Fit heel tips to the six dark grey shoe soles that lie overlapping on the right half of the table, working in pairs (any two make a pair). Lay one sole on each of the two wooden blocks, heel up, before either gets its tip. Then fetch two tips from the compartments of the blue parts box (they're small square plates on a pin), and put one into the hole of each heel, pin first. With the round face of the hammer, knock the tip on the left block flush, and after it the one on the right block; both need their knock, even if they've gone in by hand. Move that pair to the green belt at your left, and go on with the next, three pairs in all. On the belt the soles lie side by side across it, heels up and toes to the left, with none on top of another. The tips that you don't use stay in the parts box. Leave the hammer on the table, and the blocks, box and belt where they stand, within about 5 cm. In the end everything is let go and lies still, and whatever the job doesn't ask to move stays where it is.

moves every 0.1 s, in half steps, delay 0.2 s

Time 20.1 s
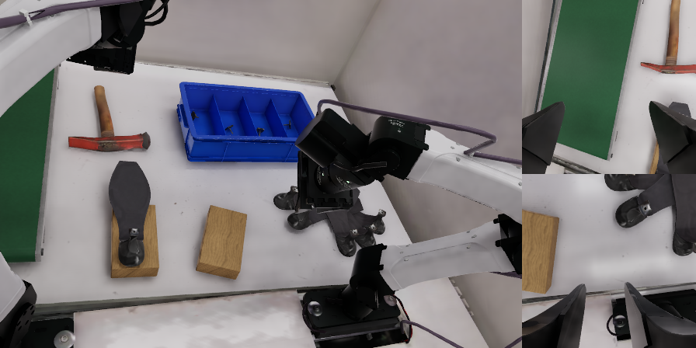C545 R571644373497585553598492518040 L454606390450557565586527543088

R564500514503492497500
R561502512503486497500
R561504512501482494500
R578508518501486496500
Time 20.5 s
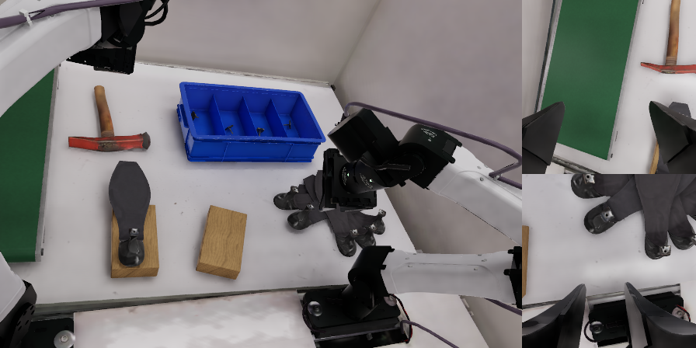C545 R583644376500584554598490515040 L454606390450557565586527543088

R551500517504484501500
R542506521506478501500
R537516524506472500500
R550522531506476500500
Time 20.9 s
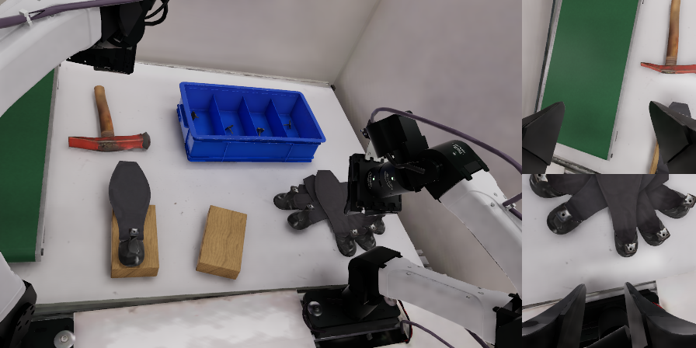C545 R596645377504585553599488511040 L454606390450557565586527543088

R534514529510476501500
R509516531514468502500
R490524532514466502500
R493530529514476503500
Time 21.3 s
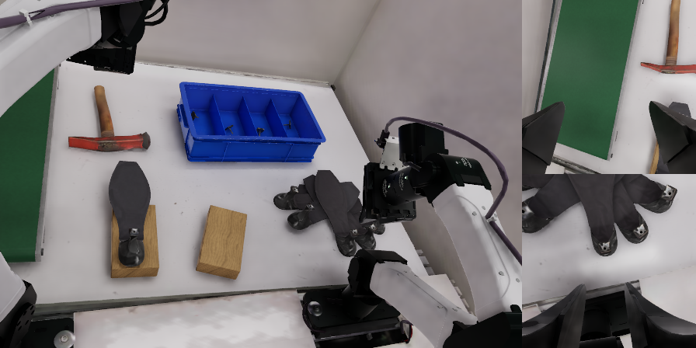C545 R604650378504586551598488513040 L454606390450557565586527543088

R496524530514484503500
R496514530515488504500
R496508532516488502500
R494506530516490502500
